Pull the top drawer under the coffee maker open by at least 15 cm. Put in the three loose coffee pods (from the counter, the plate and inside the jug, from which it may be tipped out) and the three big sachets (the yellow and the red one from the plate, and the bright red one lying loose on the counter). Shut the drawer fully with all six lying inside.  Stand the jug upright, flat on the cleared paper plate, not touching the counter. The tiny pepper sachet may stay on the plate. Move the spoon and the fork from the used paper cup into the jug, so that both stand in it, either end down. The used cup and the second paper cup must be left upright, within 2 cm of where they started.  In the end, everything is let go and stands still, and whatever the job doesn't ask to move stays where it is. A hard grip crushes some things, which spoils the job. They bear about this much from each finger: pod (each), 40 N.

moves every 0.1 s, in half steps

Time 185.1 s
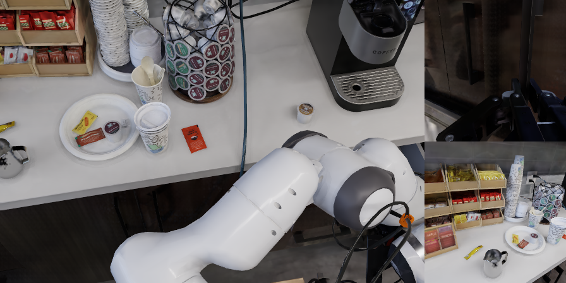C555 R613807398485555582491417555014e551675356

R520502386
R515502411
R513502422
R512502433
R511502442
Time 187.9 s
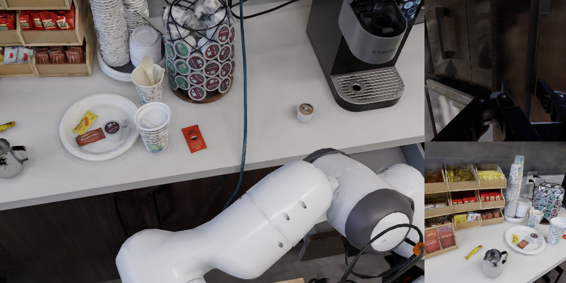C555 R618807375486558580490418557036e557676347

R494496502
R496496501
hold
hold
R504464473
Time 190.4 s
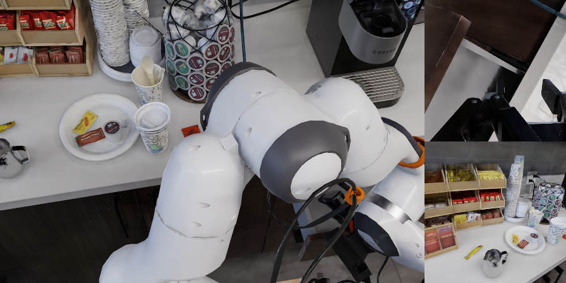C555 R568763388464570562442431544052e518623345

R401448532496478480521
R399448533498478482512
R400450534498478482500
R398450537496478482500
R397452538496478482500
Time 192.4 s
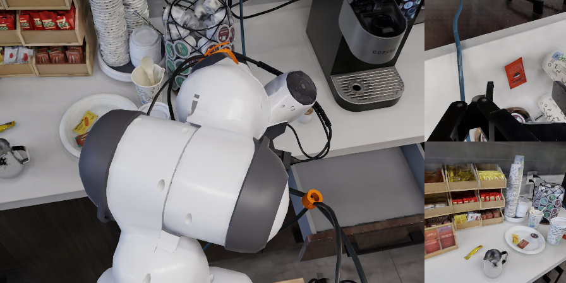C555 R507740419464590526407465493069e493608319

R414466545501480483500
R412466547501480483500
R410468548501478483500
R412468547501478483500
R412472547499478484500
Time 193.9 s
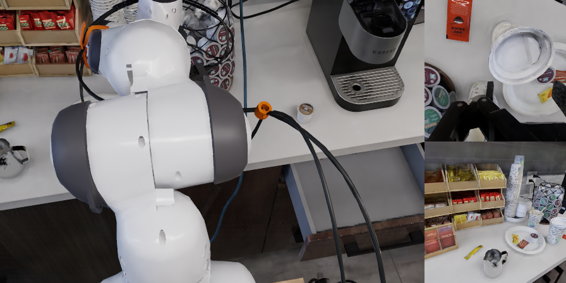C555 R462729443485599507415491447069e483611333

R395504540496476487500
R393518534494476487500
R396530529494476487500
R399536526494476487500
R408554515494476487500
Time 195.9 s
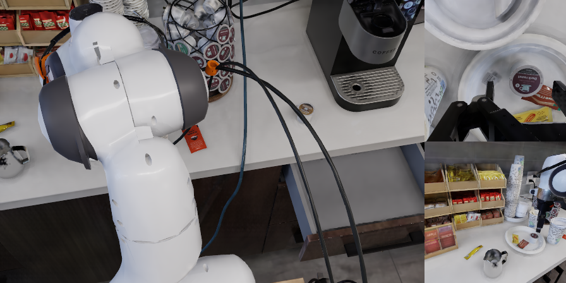C555 R437753446501600497433499426069e472622355

R472500492505500503500
R472498492507500502500
R474498492507500502500
R474498492505502503500
R478498490
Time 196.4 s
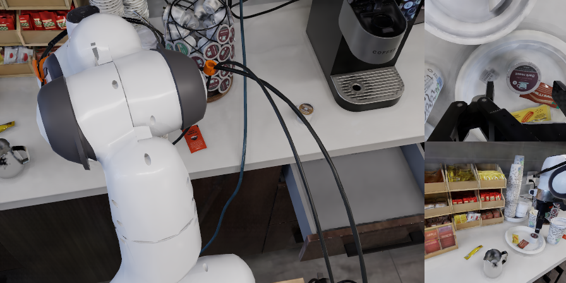C555 R435754445501600499433499426069e472623355

R487496492
R494494496
R501494497
R503492497
R503494497
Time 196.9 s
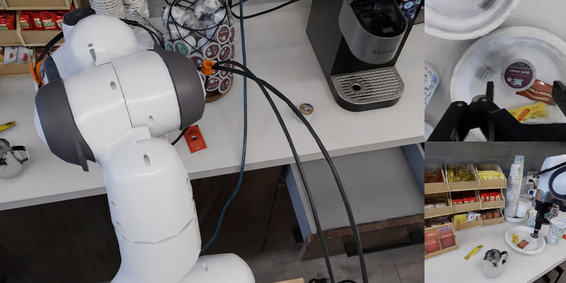C555 R434754445500600500433500426069e471622354

R503496497
hold
hold
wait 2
R497530503
R492560507
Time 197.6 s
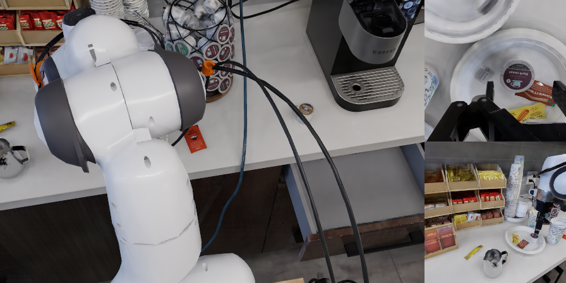C555 R434754444500600500433500426069e471622354

R490564507
R489576510
R491578511
R492572513
R492564513
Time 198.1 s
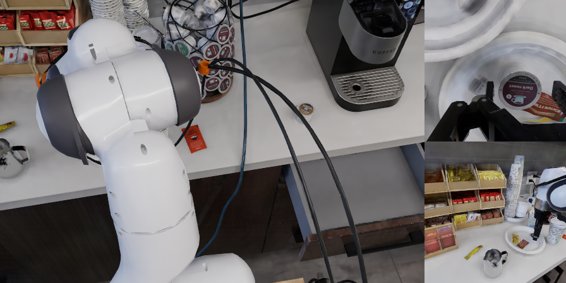C555 R433765443500600499432499427069e470626359

R494546514502498499460
R495528516502498499460
R495516516502498499460
R495510516502498499460
R495510516501498497460
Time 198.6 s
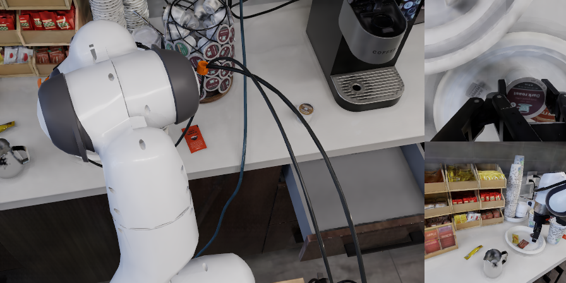C555 R433768443499600499432499427044e469628361

R496512514501498497460
R496512514501498497460
R497510511501498497460
R498510507
R499510503
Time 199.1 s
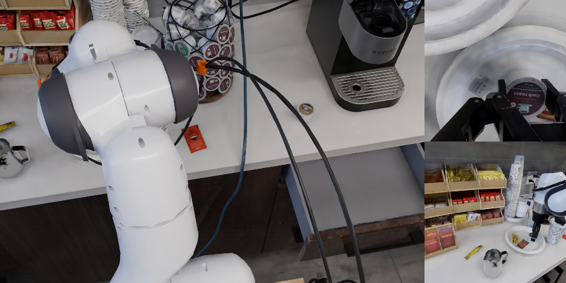C555 R433768445500600500433500426044e469628361

R500510500
R499510498
R504486492
R506460487
R506422487
R506382487
R507390483
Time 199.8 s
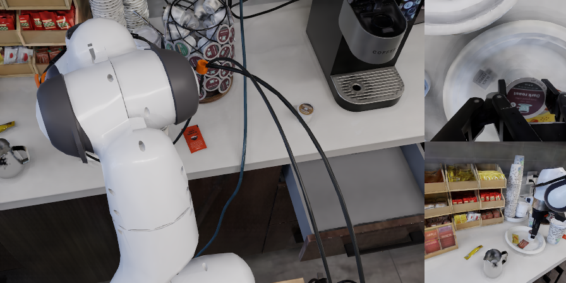C555 R432762447500600502433501426044e469627360

R508412479
R506446473
R505472471
R505482469494500502490
R505484471494500502490
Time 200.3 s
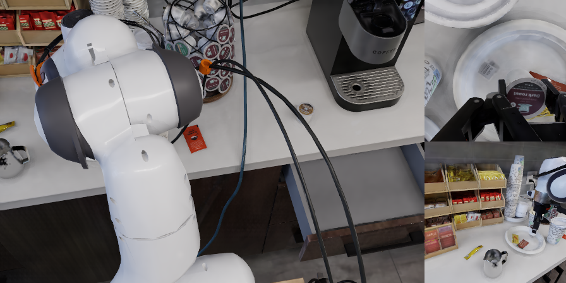C555 R433756447501600502433502426044e471623356

R504482473
R502482480
R500486487
R503492495
hold
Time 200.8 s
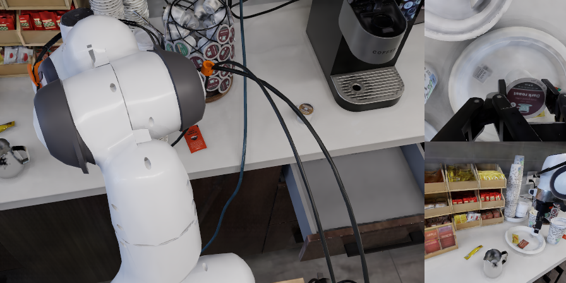C555 R433753444500600500432500426044e471621353

R503504503
R501506504
R497504505
R496504506
R496504506
R497504505
R497504505
R497504505
R497504505
R497504505
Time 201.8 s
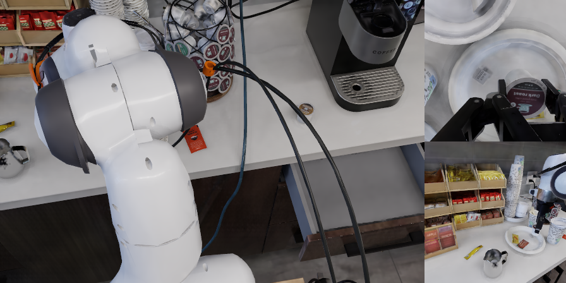C555 R434753443500600500433500426044e472621353

R498502507
R498502507
R498500507
R497500505
hold
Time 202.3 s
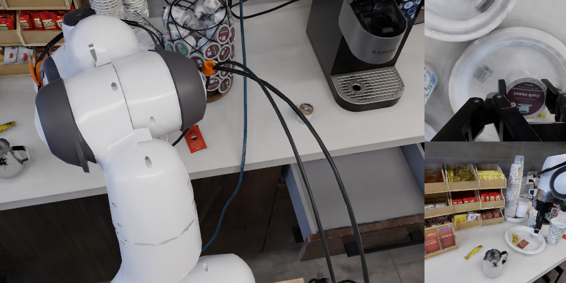C555 R433753444500600500433500426044e472622353

hold
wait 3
R502452506500508500490
R504404511500514500490
R521362512499520498490
R541334504499524498490
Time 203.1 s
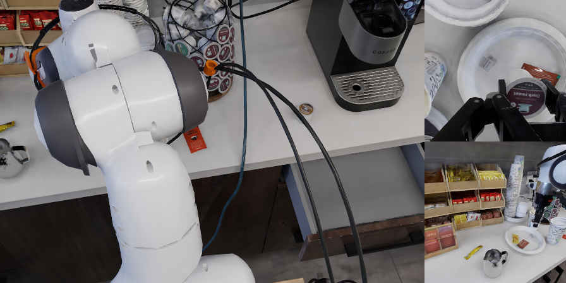C555 R433743448499600501430500429044e473620351

R574342489497526499490
R600362476497526499490
R612406464497524497490
R612442457497522497490
R605470449495518497490
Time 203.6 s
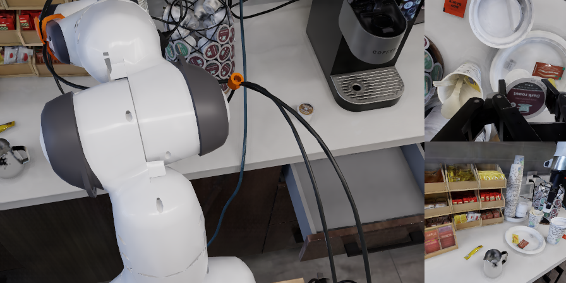C555 R449722448500600502421501439044e479613339

R602488444496516499490
R599496443496516499490
R599498443498514501490
R600502445498514501490
R600504447500514500490
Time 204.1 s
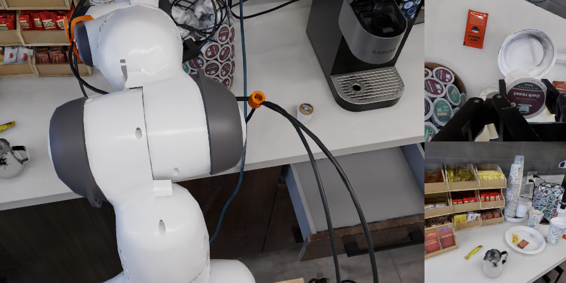C555 R467722443500600499415500447044e483611334

R597508450501514502490
R595512450503512501490
R594516453503512501490
R592518453504512501490
R590520454504514501490
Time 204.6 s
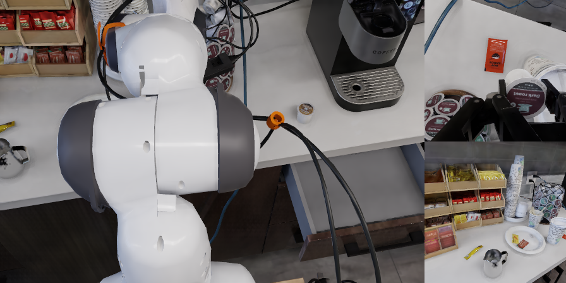C555 R485726437500600498411499454044e486610330

R590522454504514501490
R590522452503512501490
R590524454503512501490
R588526455502512499490
R587528457504512499490
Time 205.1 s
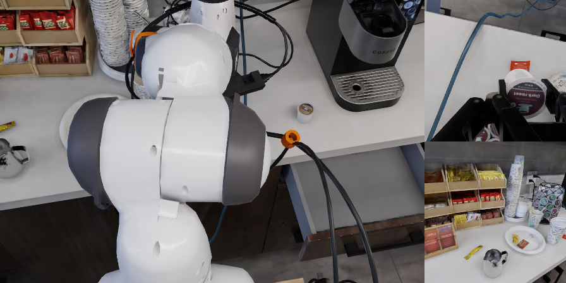C555 R502731432500600498407499463044e489609328

R585530458504512499490
R586534460504512499490
R584536460502512499490
R584542462502512499490
R584548467502512499490
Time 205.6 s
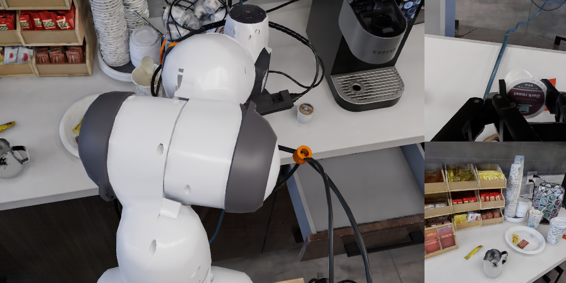C555 R518737426500600499404500470044e492610329

R583552469502512499490
R579556470502514499490
R577560471502514499490
R575562472501512502490
R575564472501512502490
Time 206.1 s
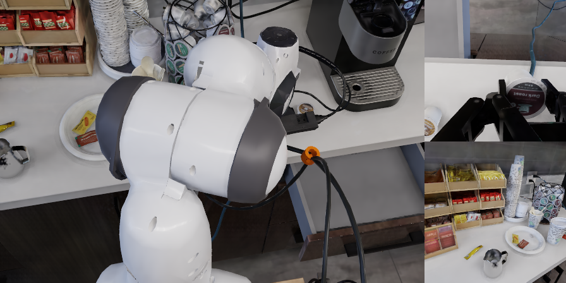C555 R533747421500600499402500479044e495612335

R575564472500512500490
R576564474502514499490
R576562474502514499490
R577562473502512499490
R579560472499512498490
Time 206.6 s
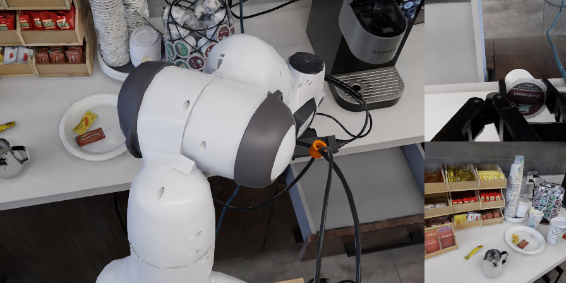C555 R546759416499600500401499488044e499616343

R582558474499512498490
R582558474499512498490
R582558474500512500490
R582558474500512500490
R582560474500514500490
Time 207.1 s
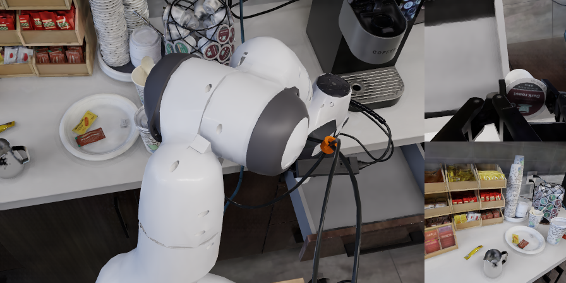C555 R561769410499600499400499496044e505621350

R580560474501512497490
R577562477501512497490
R574564476502512499490
R575564478502512499490
R573568479502510499490
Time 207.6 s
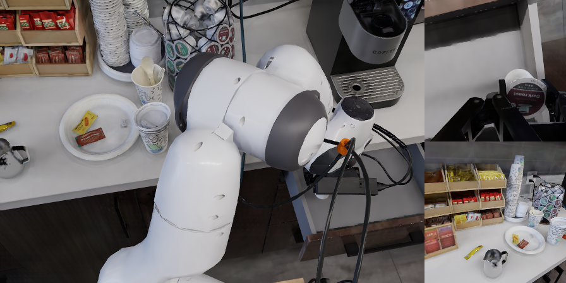C555 R575779404500600499400500504044e513629357

R573572479502508499490
R569574480500508500490
R564580484
R557584488
R549584490
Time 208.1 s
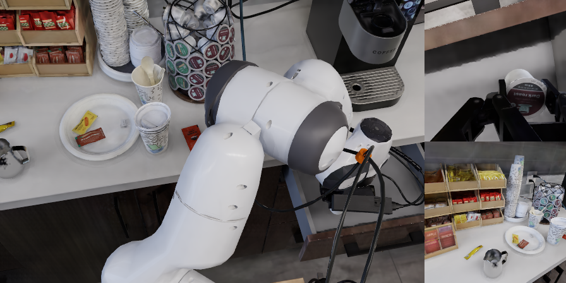C555 R586793399499600499400499509044e523639362

R537566497
R525558500
R516550505
R511544507
R510540505
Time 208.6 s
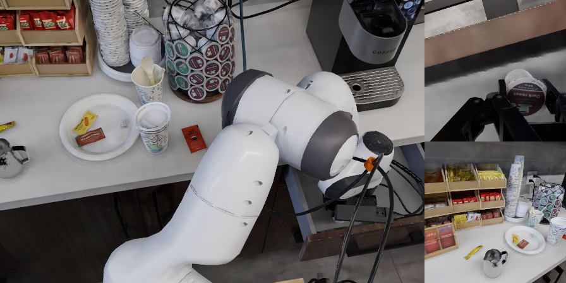C555 R589803398499600498400499509044e529647364

R509534503
R509528501
R509524501
R507522502
R507522502
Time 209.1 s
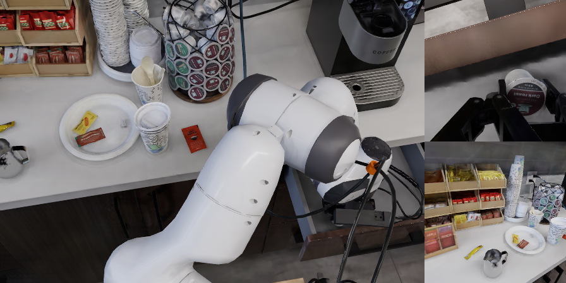C555 R589808398499600498400499509044e531651366

R507520502
R507514502
R505508503
R505504503
R505500503
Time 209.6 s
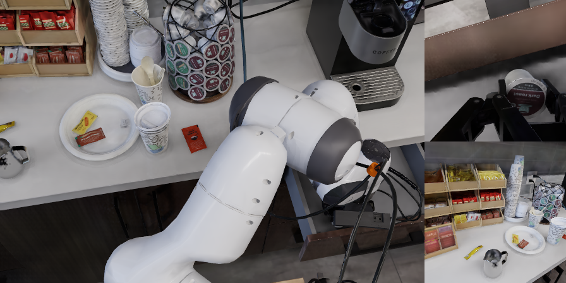C555 R590810398499600498400499509044e532653366

R505500503
R504500501
hold
hold
hold
hold
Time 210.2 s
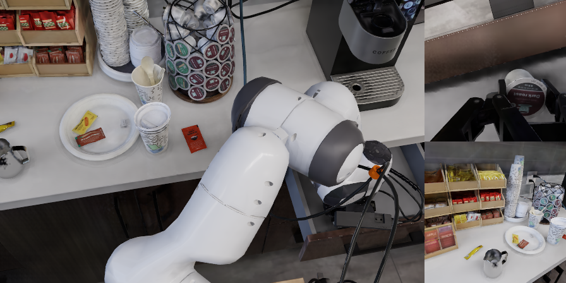C555 R591810398500600500400500509044e533653365

hold
hold
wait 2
R499500498500500500525
R499500498500500500525
R499500498500500500525
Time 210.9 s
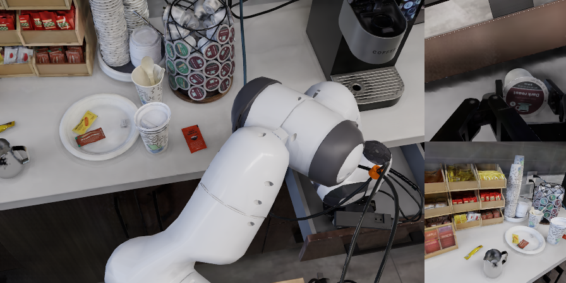C555 R590810398500600500400500509051e533653366

R499498498500500500518
R499498498500500500509
R497498499
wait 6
R499450503
R497400505
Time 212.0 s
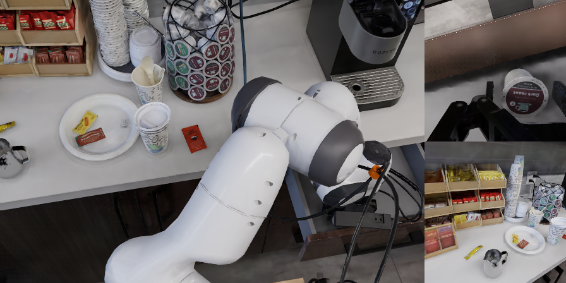C555 R591809399500600500400500509069e532651365

R488360523
R476336537498498501500
R460336553
R450346560495498504500
R445362564493500504500
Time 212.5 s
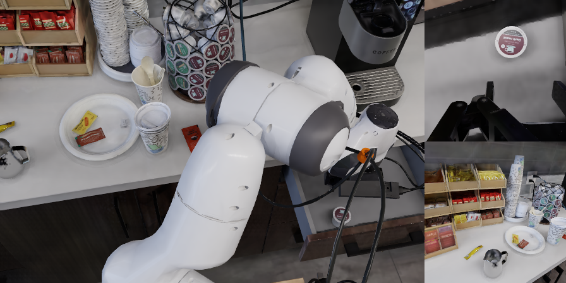C555 R589784410501600503400501506069e522637361

R446376566493500504500
R449384571492502502500
R455388575492502501500
R459390582492502501500
R461394586490502501500
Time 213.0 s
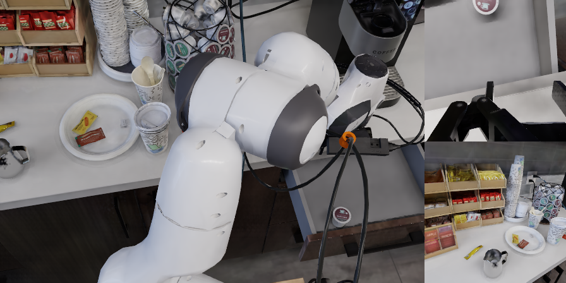C555 R579764427500600504400500504069e512629358

R466410583490502501500
R472426576489502499500
R477440571491504499500
R478456570491504497500
R478470574489504497500
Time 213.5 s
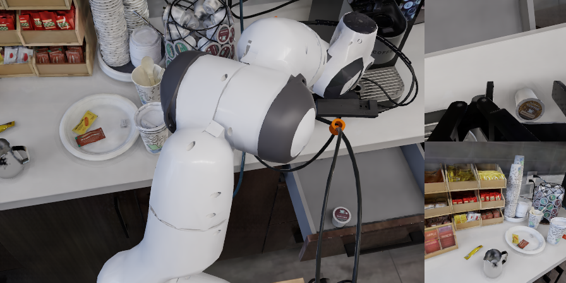C555 R572751443499600505400499503069e508628358

R480480574489502497500
R488492561489502497500
R493510551489504497500
R498520540489504497500
R501524535491504497500
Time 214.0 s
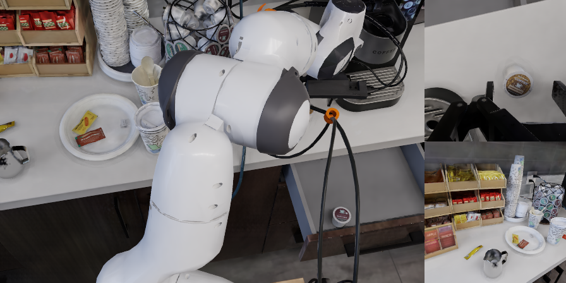C555 R567750453498600504400498502069e508631363

R500522532491504497500
R500518527491504497500
R500514525491504497500
R499512521491504497500
R498512520491504497500
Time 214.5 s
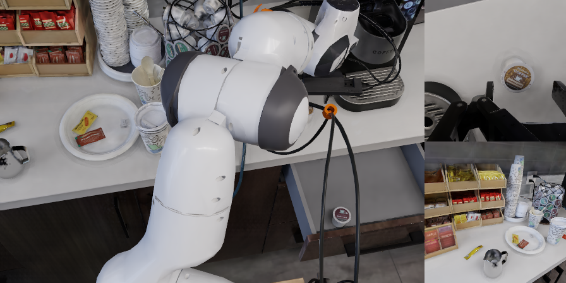C555 R566753458499600504400499502069e508634366

R498510520491504497500
R499510517491504497500
R501506510491504497500
R504504505491506497500
R505502503491506499500
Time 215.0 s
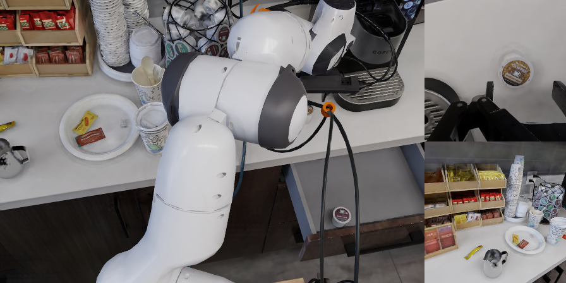C555 R566754460499600504400499502069e508636368

R504502501491504499500
R504502501491504499500
R506502500492504496500
R506502500494502496500
R506502498
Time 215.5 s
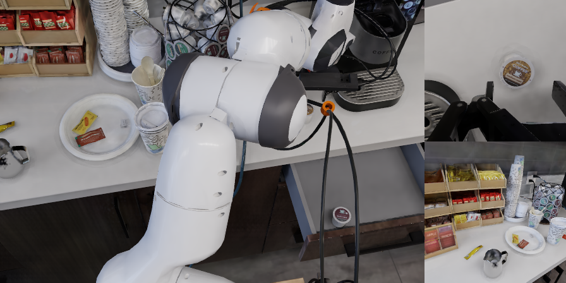C555 R566754460499600501400499504069e508637369

hold
hold
hold
hold
hold
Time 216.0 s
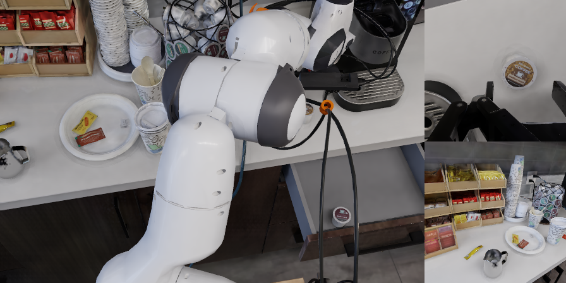C555 R566754460500600500400500504069e508638369

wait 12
R496528501
R497558503
R497560505
R499572511
R502576514
R503570516
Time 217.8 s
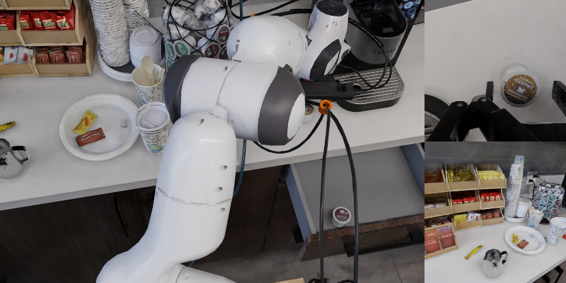C555 R566764458501600497400501503069e508641372

R504564518
R504544518507502502460
R504528520507502502460
R505516522508502504460
R503510522508502504460
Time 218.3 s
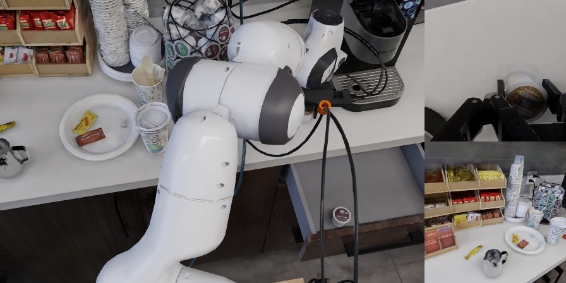C555 R565769458501600497400501503046e509644373

R503510522508502504460
R503510522508502504460
R506510519507500502460
R507510515504500501460
R505510509
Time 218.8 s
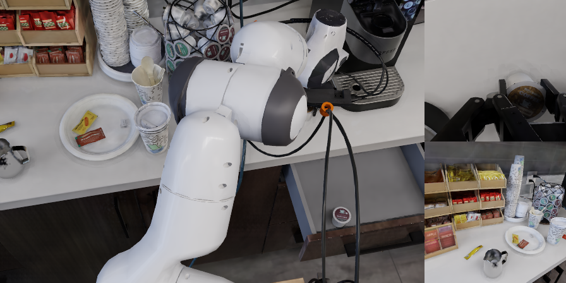C555 R566769460500600500400500504044e510645373

R501510504
R498510501
R497510499
R497484497
R498460492
R498420492
R495380491
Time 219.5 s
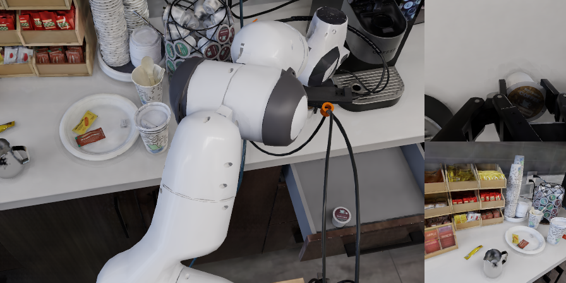C555 R567767462500600502400500504044e510644373

R494388487
R493412477
R495444470492500501490
R496470468492500501490
R496480468491500499490
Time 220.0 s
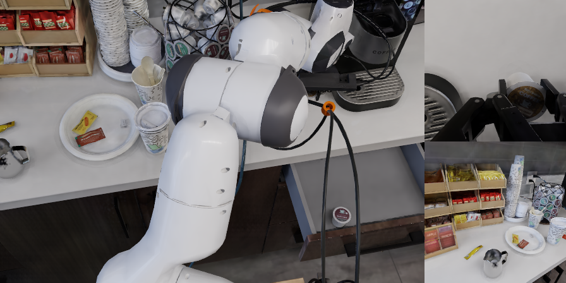C555 R566757464499600503400499504044e509640370

R496480468491500499490
R495480472493500498490
R493480479
R494484487
R494492494
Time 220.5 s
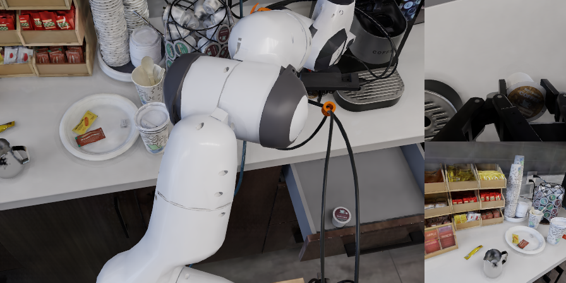C555 R566754460500600500400500503044e509638369

R495500497
R498504501
R501506502
R504504505
R506502504
R504502507
R504502507
R504502507
R504502507
R504502507
R504502507
R504502507
